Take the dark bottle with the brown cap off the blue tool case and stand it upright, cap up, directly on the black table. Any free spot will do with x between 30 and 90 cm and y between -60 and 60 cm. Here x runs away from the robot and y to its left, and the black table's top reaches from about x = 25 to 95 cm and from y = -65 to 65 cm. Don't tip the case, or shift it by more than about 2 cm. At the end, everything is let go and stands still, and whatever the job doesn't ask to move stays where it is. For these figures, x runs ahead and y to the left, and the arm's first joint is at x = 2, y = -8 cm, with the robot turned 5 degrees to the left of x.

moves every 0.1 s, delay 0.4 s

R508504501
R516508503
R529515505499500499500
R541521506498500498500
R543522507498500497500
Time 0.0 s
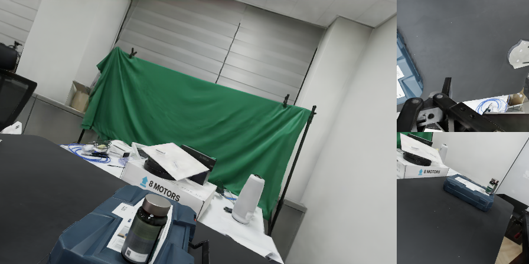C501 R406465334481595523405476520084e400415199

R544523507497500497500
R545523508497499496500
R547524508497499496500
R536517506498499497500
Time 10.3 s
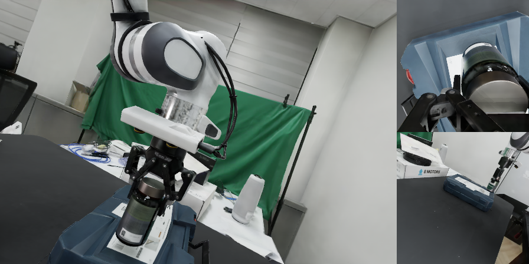C501 R486549348499600499403500524064e425409280

R463492514
R472492513
R470491515
R468491515502502498490
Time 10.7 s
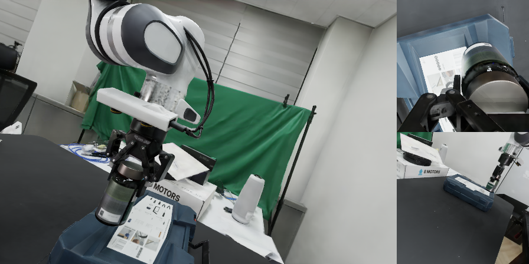C501 R473546350499600498403499524064e421406276

R463491517502502498490
R472491515502501498490
R470494516502501497490
R469496517503502497490
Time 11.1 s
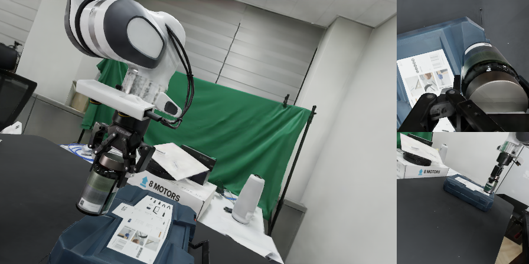C501 R462546352498600497403499524064e418405274

R464499519503502497490
R473498517503502498490
R473504517503502498490
R473510517503502498490
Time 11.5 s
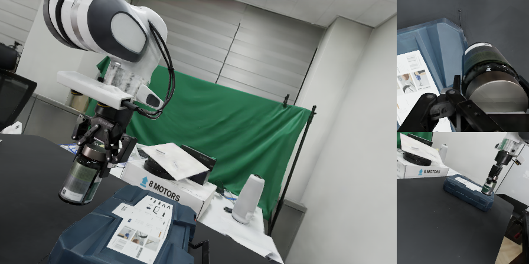C501 R451546354498600497403499523064e416404273

R469516519502502498490
R477514518502502498490
R481524518502502498490
R485532518502502498490
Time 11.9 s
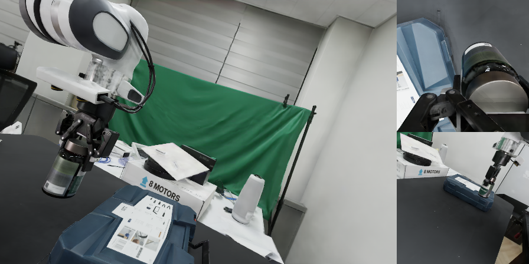C501 R440548356499600497403499523064e413404274

R487537518502503499490
R489544517502503499490
R492545517502503500490
R496538517502503499490
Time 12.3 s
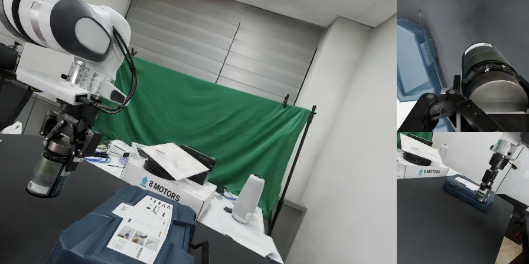C501 R432552357499600497403500522064e412406277

R499534517502503499490
R502529519502502500490
R503526520502502500490
R503520520
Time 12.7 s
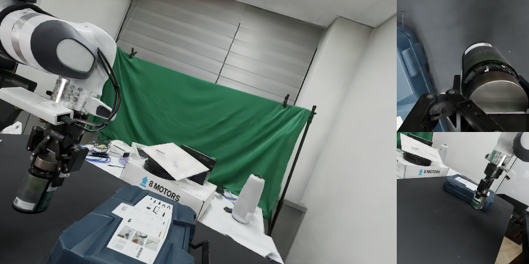C501 R428564357500600497403500523064e411410286

R504518519
R504516518
R504514518
R504514517
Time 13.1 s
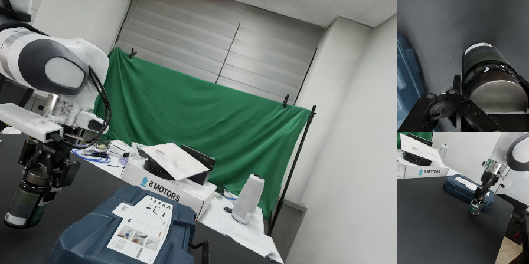C501 R427572357500600497403501524064e411414293

R504512517
R504512516
R504513516
R503511516
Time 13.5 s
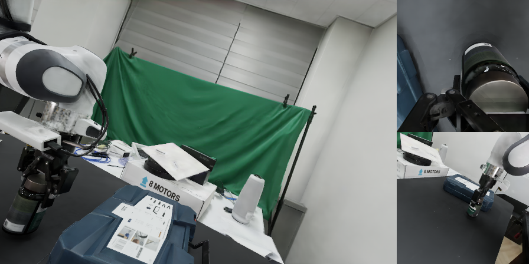C501 R427576358500600497403501524064e412417296

R503509516
R503506516
R504504516
R504504516
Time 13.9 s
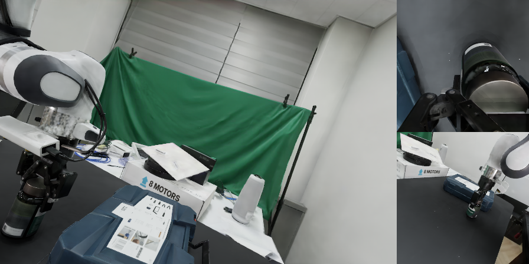C501 R427578358500600497403501524064e412418298

R503504513
R502504509
R501504504
R500503500
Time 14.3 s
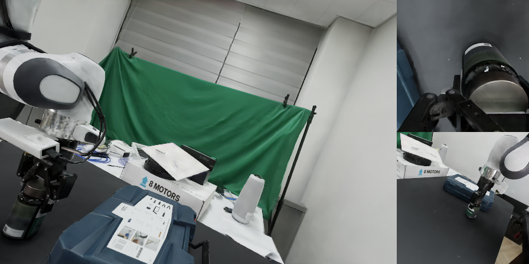C501 R428579359500600498403501524064e412419299

R500503498
R500503497
R500503497
R500503497
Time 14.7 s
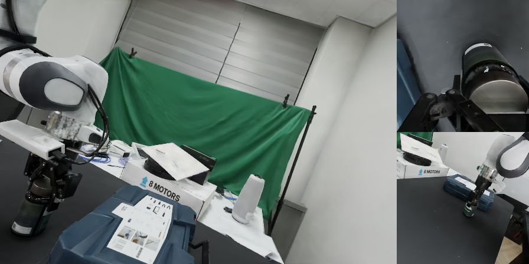C501 R428579362500600499403500525064e413420300

R500503497500500500520
R500503497500500500520
R500503497499500500520
R500502498499500500513
hold
R500496502
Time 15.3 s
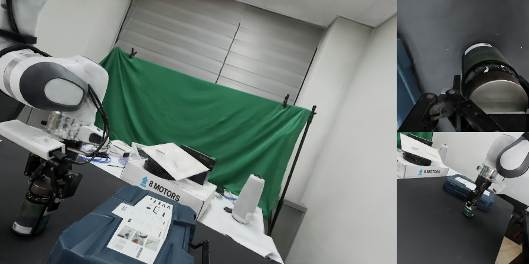C501 R428579362500600499403500525068e413420300

R500495502
R499496500
R499496499
R499497498
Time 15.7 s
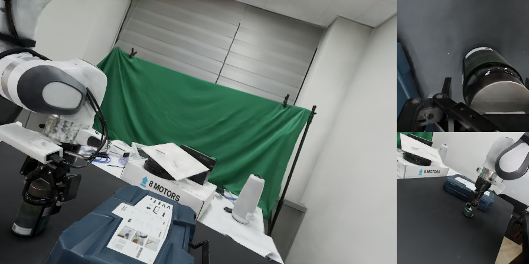C501 R428581362500600498403500525084e413421301

R499497498
R499497498
R499488498
R499480498
R499463497
R499450495
R500442492
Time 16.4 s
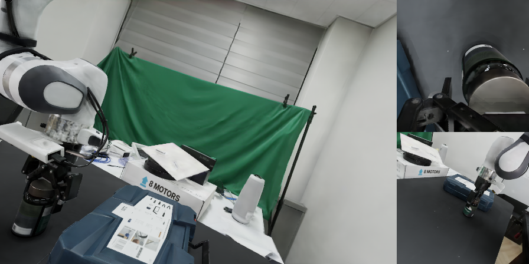C501 R428581362500600499403500525084e413421301

R500439490
R500449488
R500459487
R501476488
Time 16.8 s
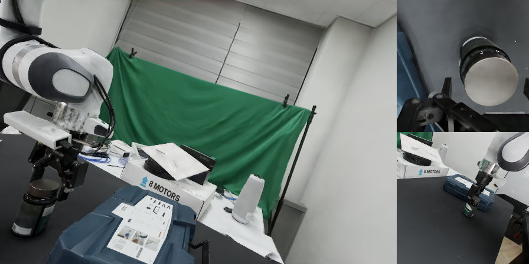C501 R428572365499600500403499524084e412416296

R501489489
R502498490
R502502491
R502502492
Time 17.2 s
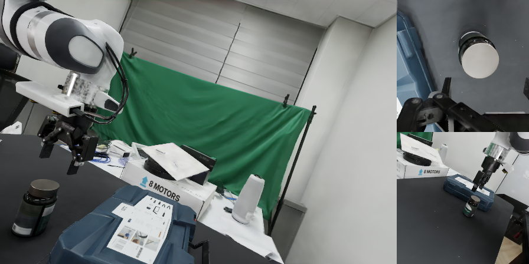C501 R428556365499600500403499524084e411409284

R503501494
R502500495
R501500497
hold
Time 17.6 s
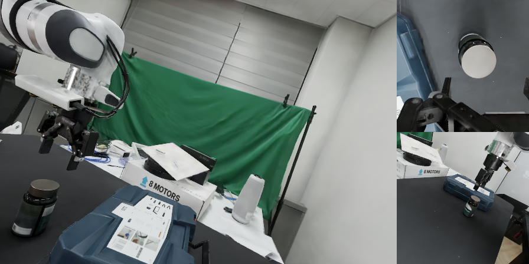C501 R428555363499600500403499524084e411407282

hold
hold
hold
hold
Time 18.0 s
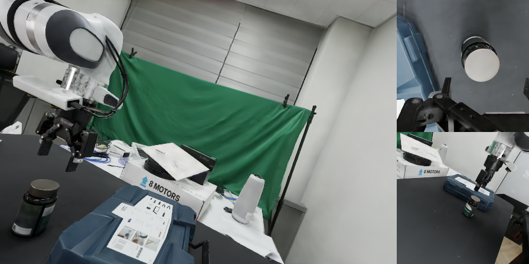C501 R428555362500600499403500525084e410407282

hold
hold
hold
hold
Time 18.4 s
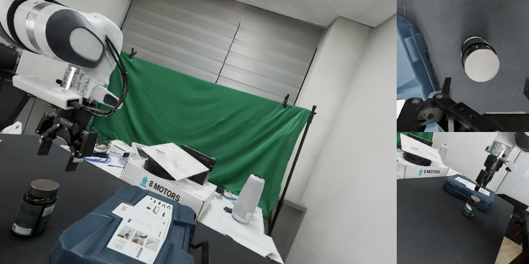C501 R428555362500600499403500525084e410407281

hold
hold
hold
hold
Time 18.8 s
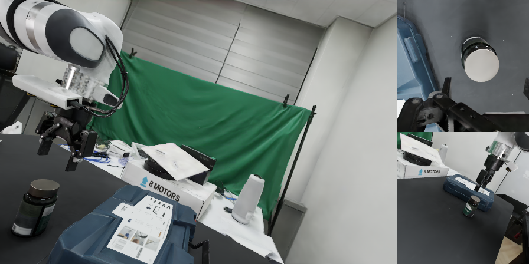C501 R428555362500600499403500525084e410407281

hold
hold
hold
hold
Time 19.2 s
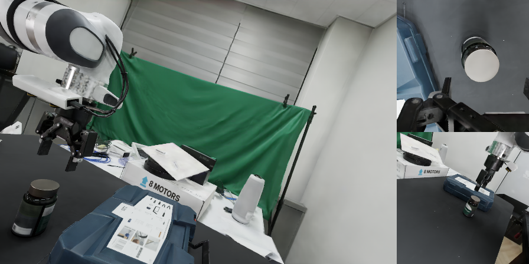C501 R428555362500600499403500525084e410407281

done
